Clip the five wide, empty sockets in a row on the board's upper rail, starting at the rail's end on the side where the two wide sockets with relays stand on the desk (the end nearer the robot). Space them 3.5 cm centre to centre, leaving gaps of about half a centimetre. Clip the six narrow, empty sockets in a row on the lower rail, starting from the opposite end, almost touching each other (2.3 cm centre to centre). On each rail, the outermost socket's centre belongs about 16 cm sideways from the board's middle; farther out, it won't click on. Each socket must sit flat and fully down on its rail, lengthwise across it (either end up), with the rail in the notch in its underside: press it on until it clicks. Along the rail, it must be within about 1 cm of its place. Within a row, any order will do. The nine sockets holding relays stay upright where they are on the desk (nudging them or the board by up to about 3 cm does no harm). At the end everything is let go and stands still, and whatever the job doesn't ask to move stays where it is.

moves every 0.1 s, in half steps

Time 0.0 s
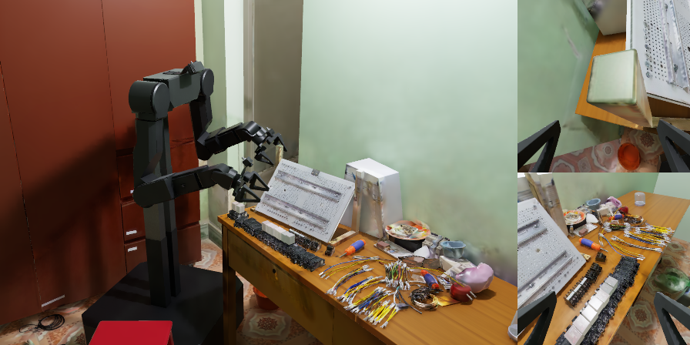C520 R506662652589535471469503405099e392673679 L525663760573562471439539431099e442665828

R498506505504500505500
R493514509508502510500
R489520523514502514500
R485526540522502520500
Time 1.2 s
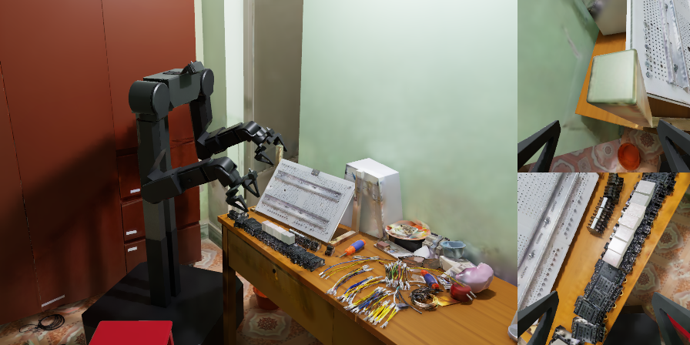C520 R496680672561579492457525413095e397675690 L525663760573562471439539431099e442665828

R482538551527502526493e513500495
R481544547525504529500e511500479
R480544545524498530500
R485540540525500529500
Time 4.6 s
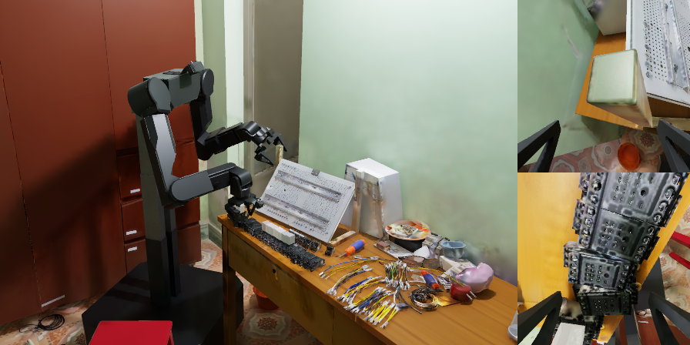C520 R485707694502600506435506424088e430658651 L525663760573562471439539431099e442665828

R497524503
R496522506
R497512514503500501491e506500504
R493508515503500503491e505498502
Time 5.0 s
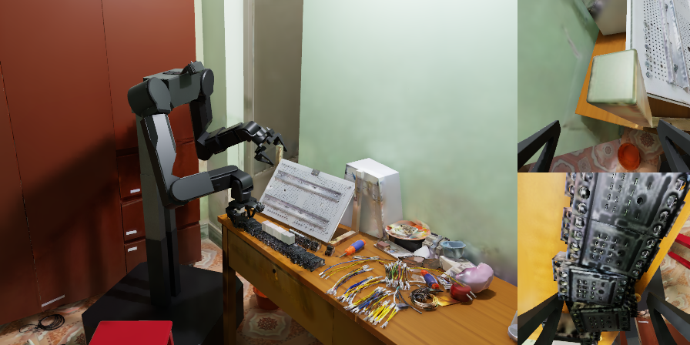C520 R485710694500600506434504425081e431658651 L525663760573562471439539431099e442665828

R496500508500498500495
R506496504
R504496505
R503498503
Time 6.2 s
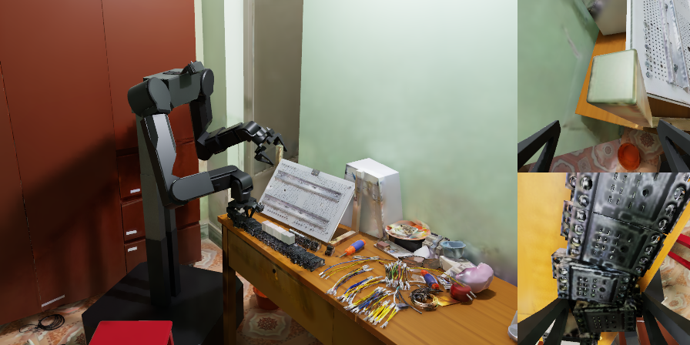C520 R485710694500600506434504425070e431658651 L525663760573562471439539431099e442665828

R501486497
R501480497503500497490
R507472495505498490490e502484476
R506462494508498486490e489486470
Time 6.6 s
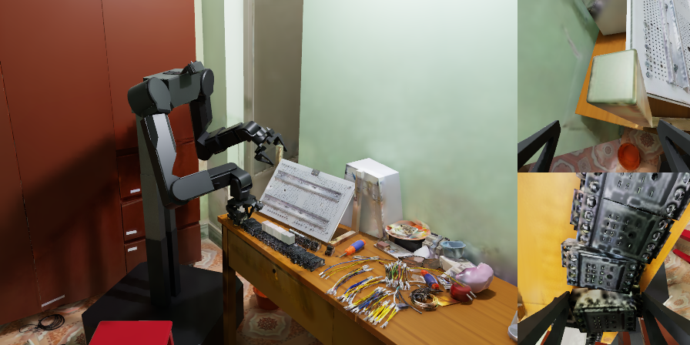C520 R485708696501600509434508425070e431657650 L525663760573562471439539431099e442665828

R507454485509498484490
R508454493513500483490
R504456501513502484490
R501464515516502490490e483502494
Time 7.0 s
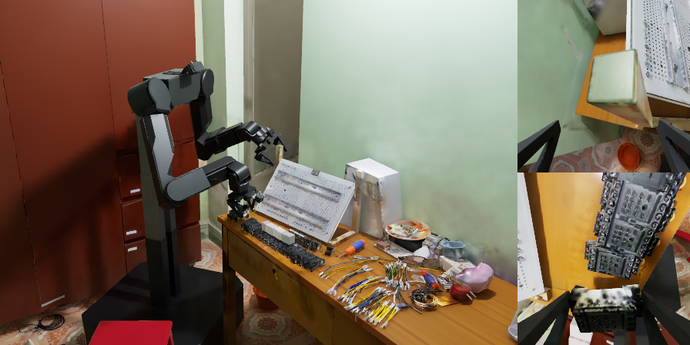C520 R488698695513598517435522427070e428657648 L525663760573562471439539431099e442665828

R513462525517502489490
R542446540519504482490
R560434559524508478490
R566428580530508478490
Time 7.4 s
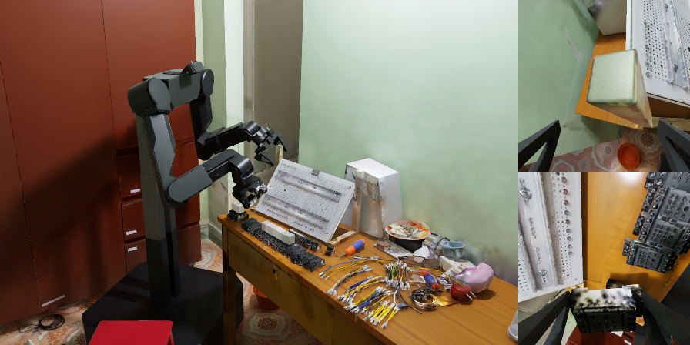C520 R495691701523594526435535433070e429659651 L525663760573562471439539431099e442665828

R564426577532508478490
R559430562532510476490
R552436560532510478490
R537446555533510479490
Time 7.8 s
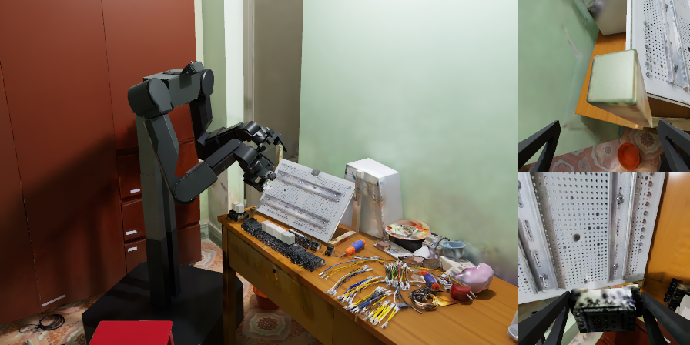C520 R509675715542579544440561448070e432664667 L525663760573562471439539431099e442665828

R533448550533510479490
R528456541531510480490
R527460539529508481490
R519482529521506488490
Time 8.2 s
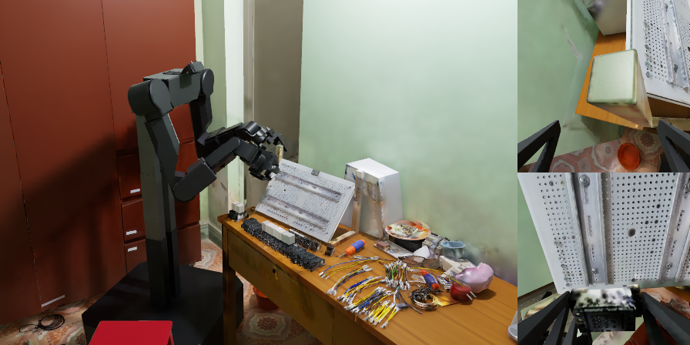C520 R517665724556563555448578465070e430669682 L525663760573562471439539431099e442665828

R511500519511504496490
R507512512506502500490
R503514509
R502518510e498500494
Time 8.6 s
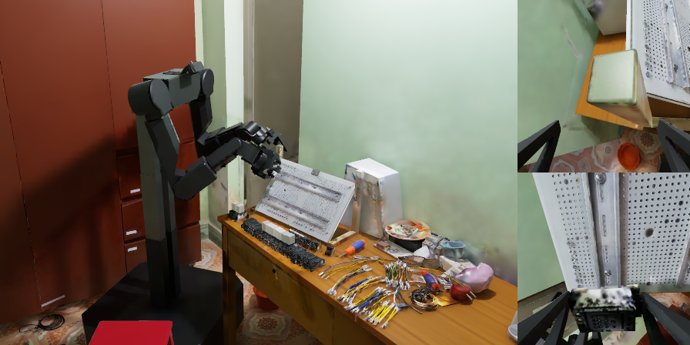C520 R519665726558559556450580468070e429670687 L525663760573562471439539431099e442665828

R503520509e500498487
R503518501
R498518501
R498514501
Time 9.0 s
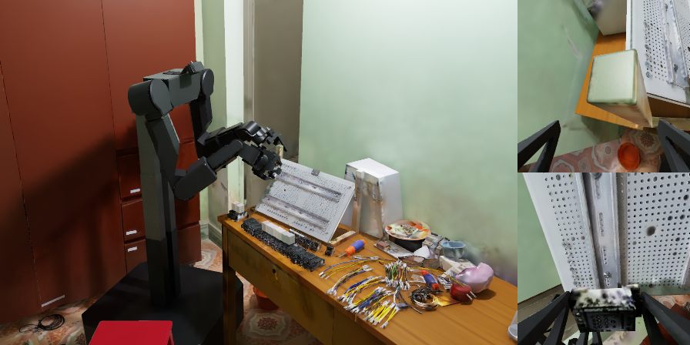C520 R520666728558558557449580470070e429670686 L525663760573562471439539431099e442665828

R499514503
R499514504e503496480
R499510504e503496480
R499508496
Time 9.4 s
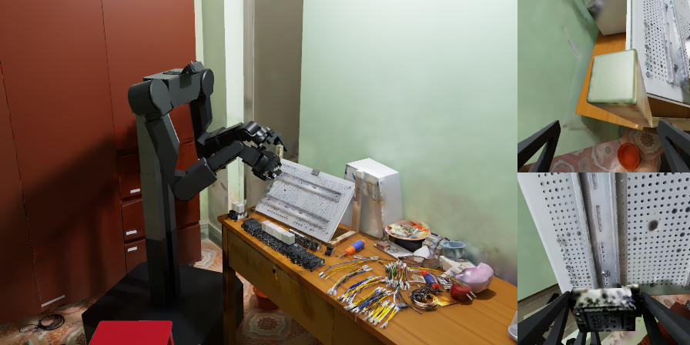C520 R519668729557558558448581471070e429670685 L525663760573562471439539431099e442665828

R503502490
R504502492
R504502492
R502502495
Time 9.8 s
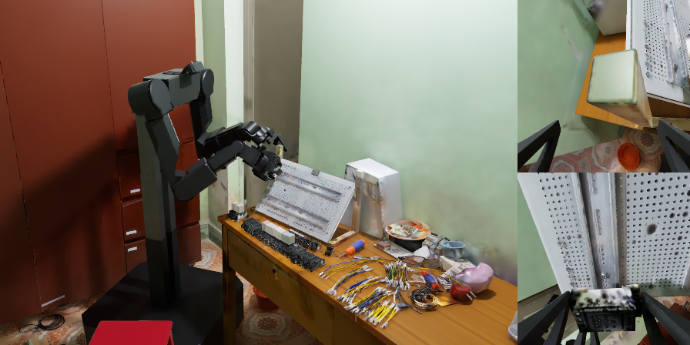C520 R520668729557558558449580470070e430669685 L525663760573562471439539431099e442665828

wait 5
R503502501
R505504502
R506506506501502502490
R507504508
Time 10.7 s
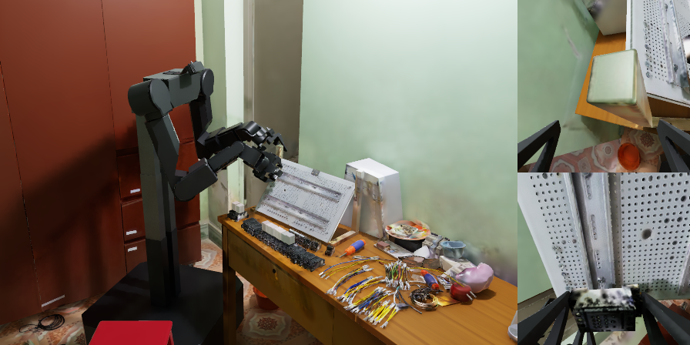C520 R520670728557560556447579469070e430669684 L525663760573562471439539431099e442665828

R507502508e507496495
R507498512e508496493
R504498511
R502504506
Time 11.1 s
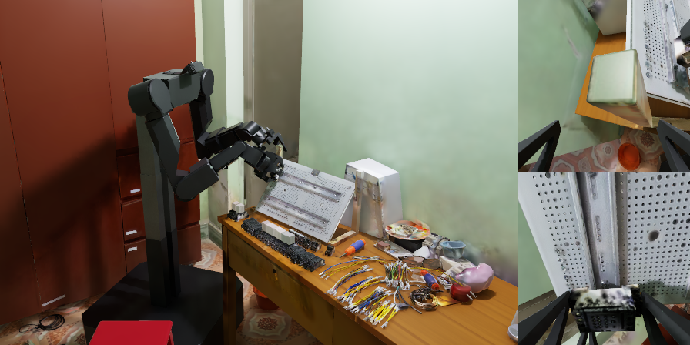C520 R522669729558560556448580469070e431669684 L525663760573562471439539431099e442665828

R499504504
R498500505
R498500505
R498500505
R498500505
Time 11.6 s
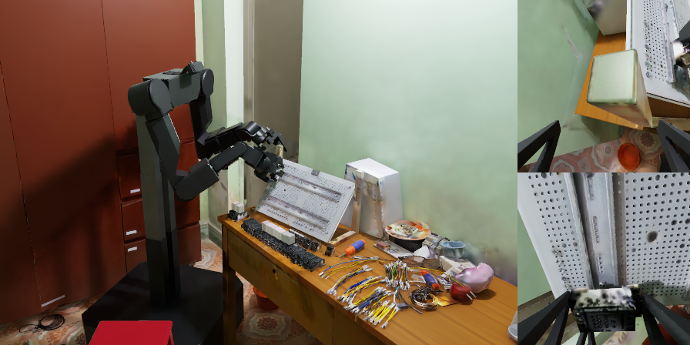C520 R522670729558560556448579469070e431669684 L525663760573562471439539431099e442665828

hold
hold
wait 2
R499500503503500501490
R498498505
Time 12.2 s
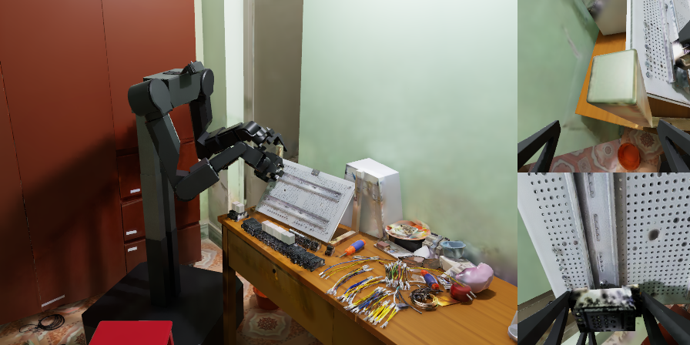C520 R522670730557559557448580470070e431669684 L525663760573562471439539431099e442665828

R498498505503502501490
R499498504
R500496506e505498496
R500494506e505498496
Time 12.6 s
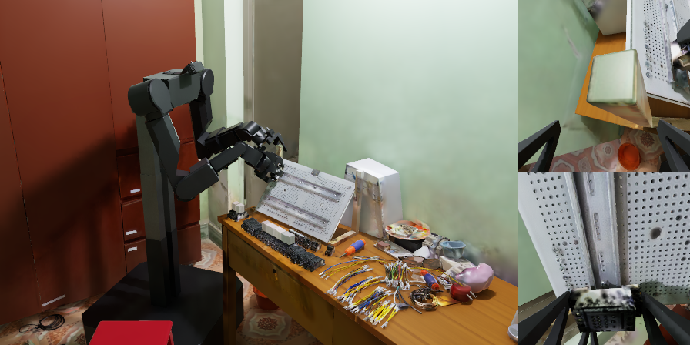C520 R522670731558559557447580471070e431669684 L525663760573562471439539431099e442665828

hold
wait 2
R501498497
R502500495497498497490
R505500496
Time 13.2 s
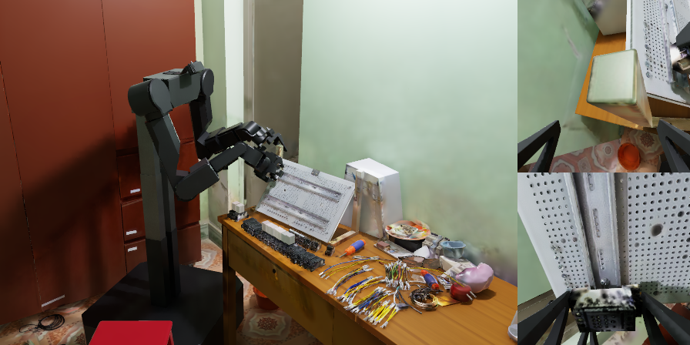C520 R522670731557559557447580471070e431669683 L525663760573562471439539431099e442665828

R505502496
R504500499e509494484
R504500501e511494483
R504500499
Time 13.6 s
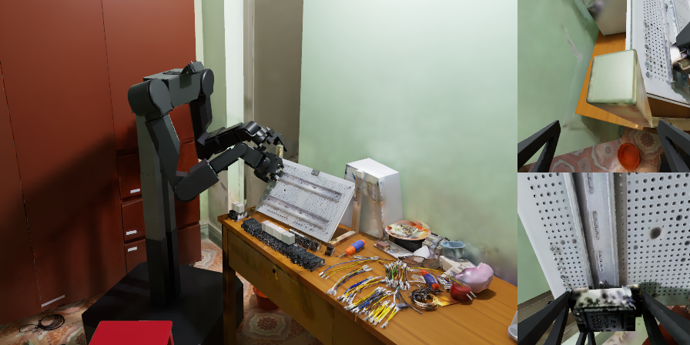C520 R522670731558559557448580470070e431668681 L525663760573562471439539431099e442665828

R506500504
R505500507
R505500509
R505502507
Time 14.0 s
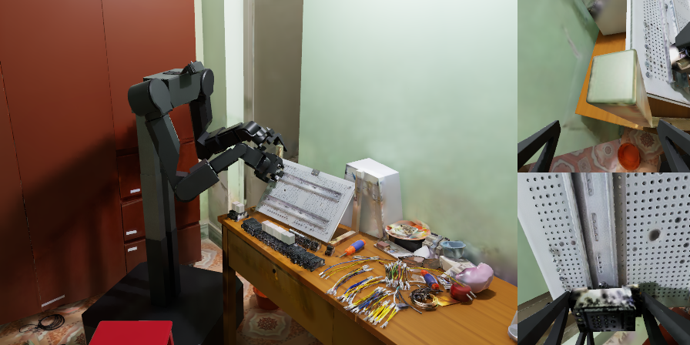C520 R522671730558559556448580470070e432668681 L525663760573562471439539431099e442665828

R505504509e511494490
R505504509e513494489
R505504507
R505504507
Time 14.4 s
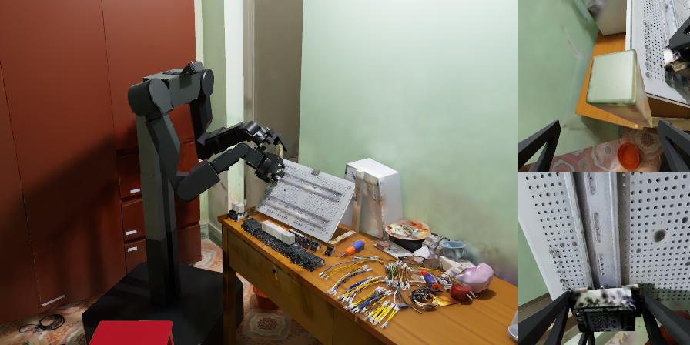C520 R523671731559559556449580470070e432668680 L525663760573562471439539431099e442665828

R505506507
R503506508
R503508508
R501510508
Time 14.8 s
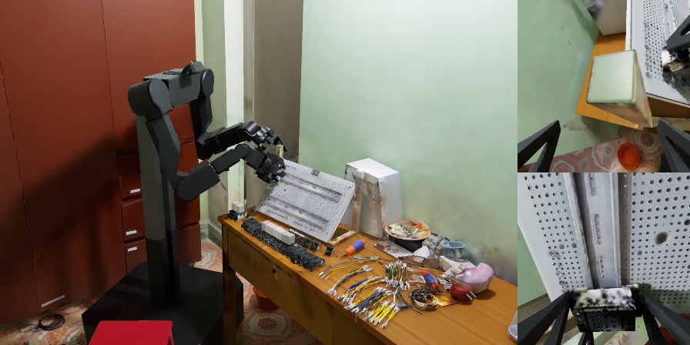C520 R524672732559558556449581469070e433668680 L525663760573562471439539431099e442665828

R500512506e507496489
R499510504e506496487
R499508503
R499508504
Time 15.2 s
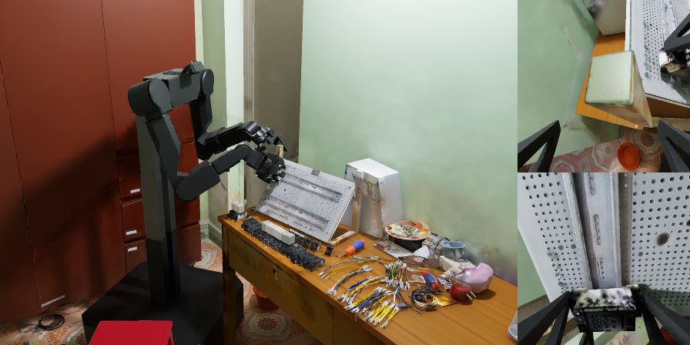C520 R524672732559558556449581470070e433667679 L525663760573562471439539431099e442665828

R499508504
R499508504
R498508505
R499508504
R497506503
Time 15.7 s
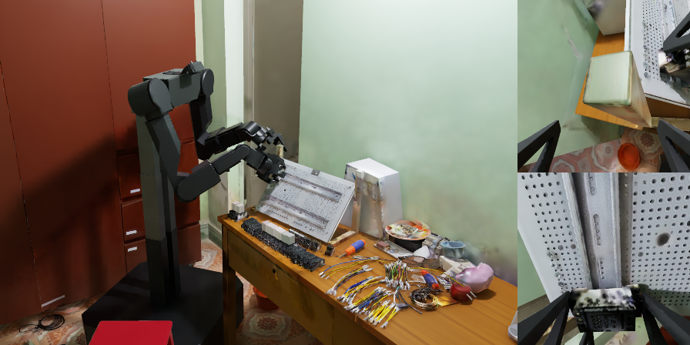C520 R524672732559558557449581470070e433667678 L525663760573562471439539431099e442665828

R497506503
R497506503
R497506503
R497506503
R499506503
R499504503
R498502501
R498502501499498503525
R498502501499498503525
R499500498500500500520
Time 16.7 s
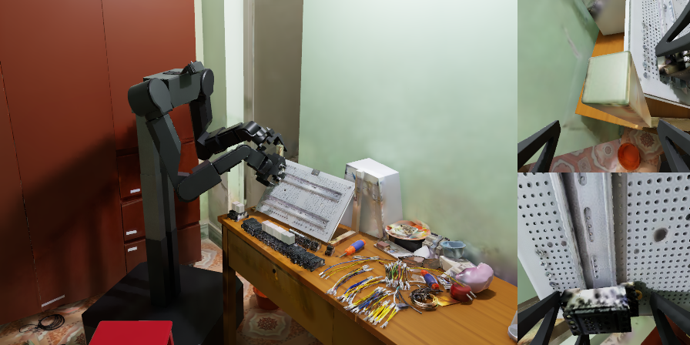C520 R523674734556560557448579468092e434667678 L525663760573562471439539431099e442665828

R505490492
R504490492
R502492493
R502492495
R498488488
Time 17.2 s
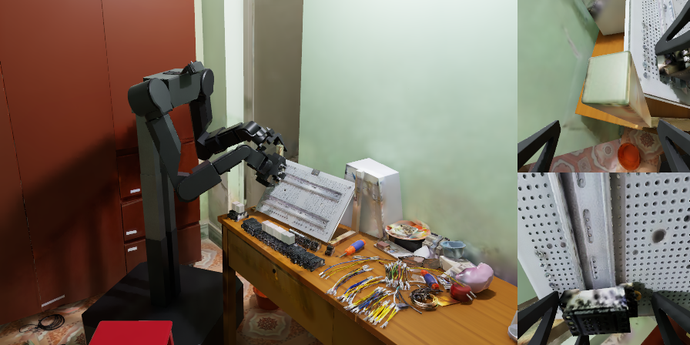C520 R523673733557560557448579469093e434667678 L525663760573562471439539431099e442665828

R491482486
R482468481
R477460477
R471466468490502497500
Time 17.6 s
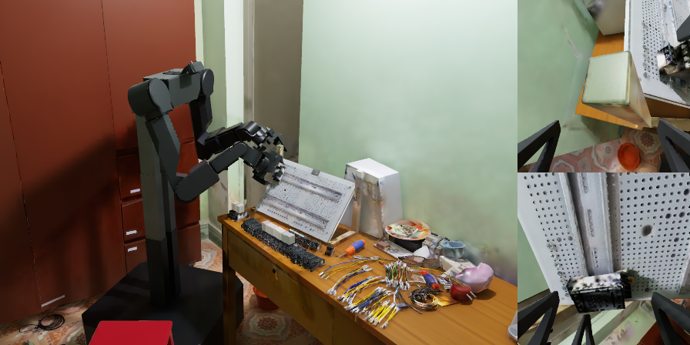C520 R519670729556561556446578469093e433666675 L525663760573562471439539431099e442665828

R470478458480506499500
R472496459470508498500
R477508466465508498500
R476518475467506502500
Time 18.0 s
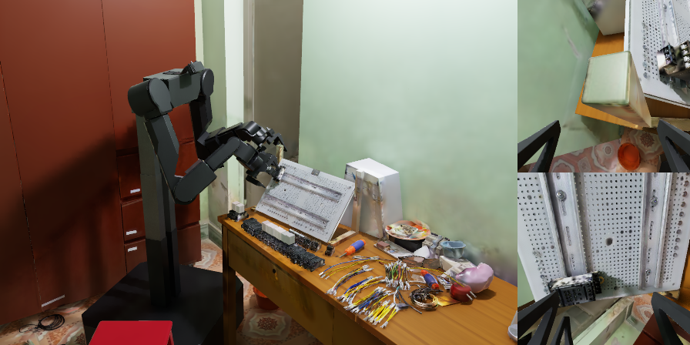C520 R513672720557572538441569458093e432665669 L525663760573562471439539431099e442665828

R475522471465506502500
R476522468463506503500
R475522467463506503500
R475524467465506504494
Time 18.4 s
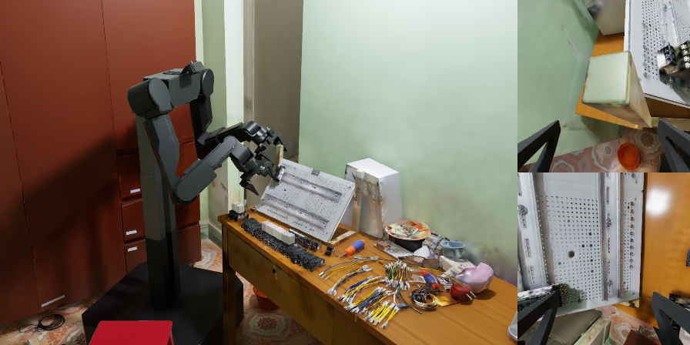C520 R508678713556581517436555447093e433663666 L525663760573562471439539431099e442665828

R474528465464506507494
R460548478470504517500
R447578494472500527500
R454568472468502524500
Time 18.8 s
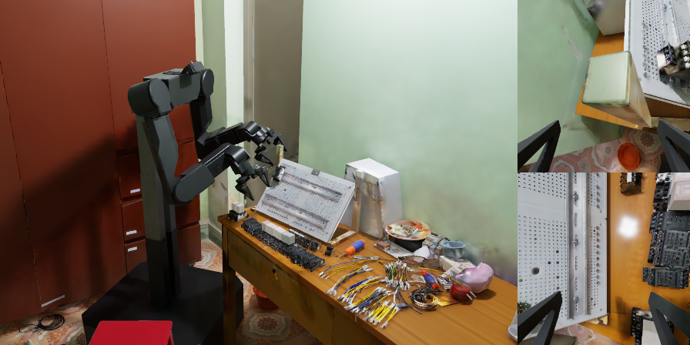C520 R503682702551585492430536438088e429666670 L525663760573562471439539431099e442665828

R459560464469504526500e481508501
R458562454467504527500e427538556
R453570464478506527500e411546582
R457556486490510521500
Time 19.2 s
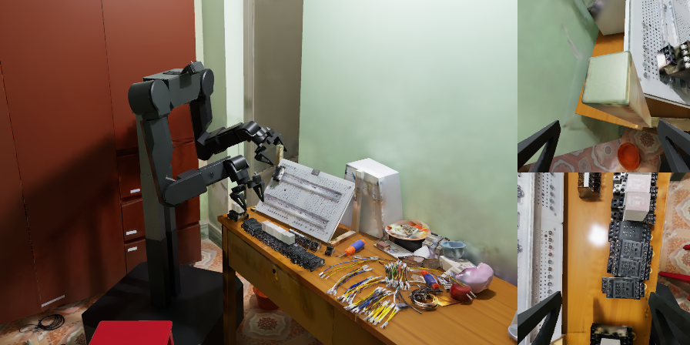C520 R496692693538588473425512435088e419671677 L525663760573562471439539431099e442665828

R475536490493504515500
R489526483491502512500e477510536
R488524483493504511500e472512544
R480530503500504513500
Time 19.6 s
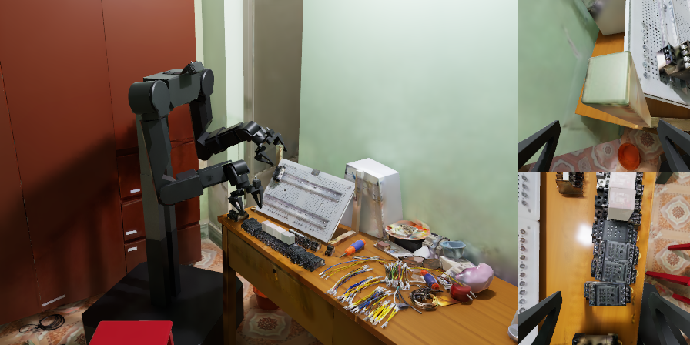C520 R494696689532589467424503435088e415673682 L525663760573562471439539431099e442665828

R485522505501502508500
R494516500502502506500e483506534
R494518502505500507500e483506540
R488526513509504507500
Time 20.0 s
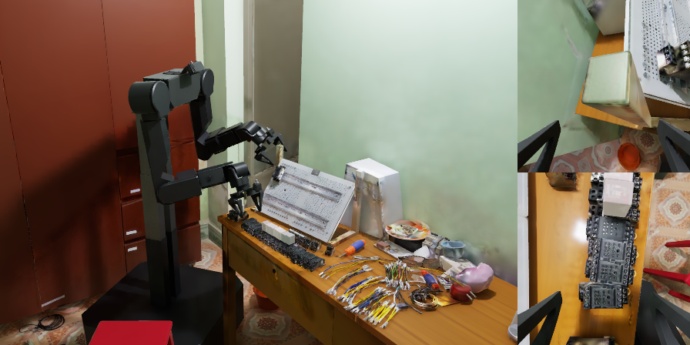C520 R494698688529590468424501435088e413674686 L525663760573562471439539431099e442665828

R490526512507502508500
R492526507507500508500
R495518508505500507500
R496510506e493502522
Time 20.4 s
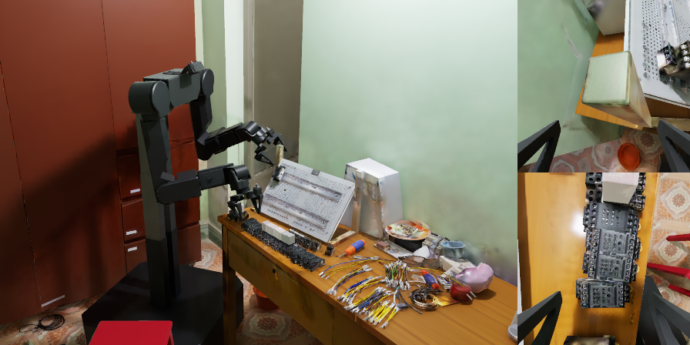C520 R493701689526592471424501435088e412674687 L525663760573562471439539431099e442665828

R498506505e493502522
R495506510
R491508512
R491508510
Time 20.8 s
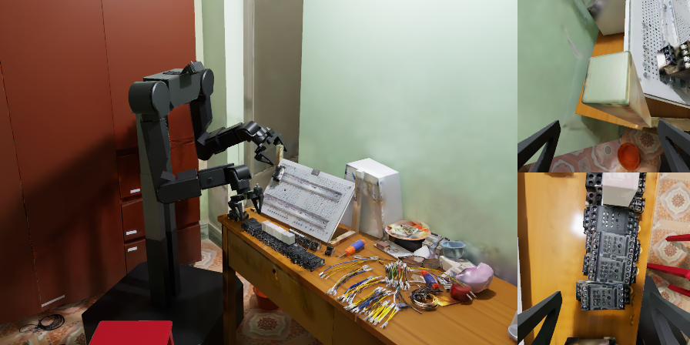C520 R493701689525592471424501436088e412674689 L525663760573562471439539431099e442665828

R495506508
R498502505
hold
hold
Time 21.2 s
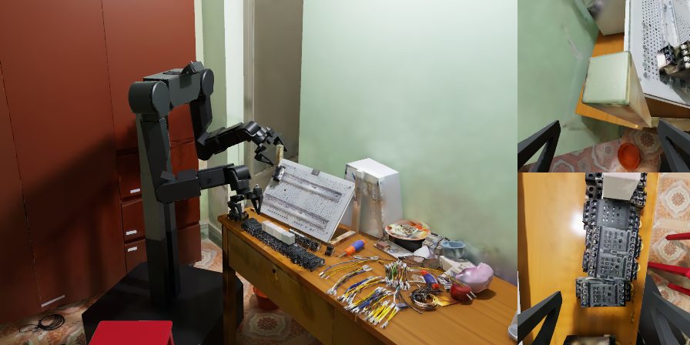C520 R493702690525592471424500436088e412674689 L525663760573562471439539431099e442665828

hold
R500506500
R501512502
R499520503502498499500
R498526505
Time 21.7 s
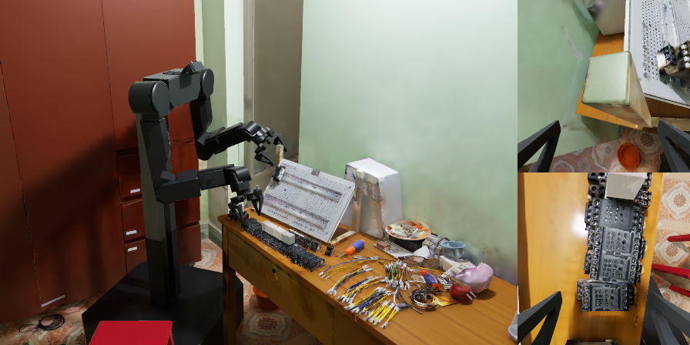C520 R493704690526592471424501435088e412674690 L525663760573562471439539431099e442665828

R496528501
R498530501501498504500
R498524501
R497518499
